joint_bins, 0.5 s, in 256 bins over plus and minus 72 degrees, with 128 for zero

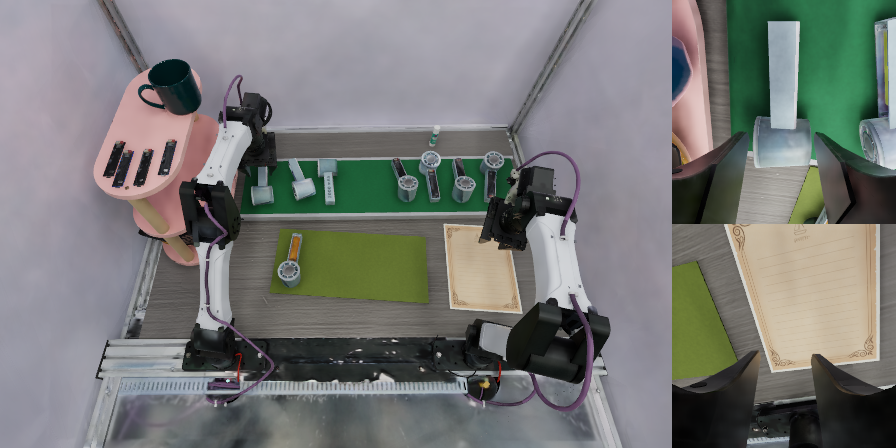R joints -15 71 62 -58 -4 5, 242 -350 159, 38 -3 -92, -29 -95 -9, 43. L joints -8 136 132 -68 -8 -13, 499 254 114, 32 10 -94, 13 -99 -6, 54. Camera -166 16 966, 49 2 -87, 0 -100 -2

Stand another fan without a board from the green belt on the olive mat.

121 125 131 121 128 122 126 128 128 128 128 128 128 160
